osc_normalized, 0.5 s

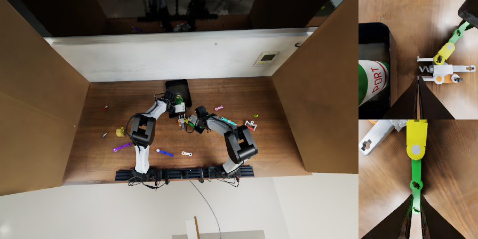R 307 -110 18, 14 12 -98, 81 -59 4, 14. L 414 23 39, 5 -50 -86, -100 -6 -2, 3. Camera 28 26 910, 37 0 -93, -4 -100 -1

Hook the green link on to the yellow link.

[-0.127, 0.094, -0.016, 0.004, 0.000, -0.496, 1.00, 0.002, 0.001, 0.000, 0.000, 0.000, 0.000, 1.00]
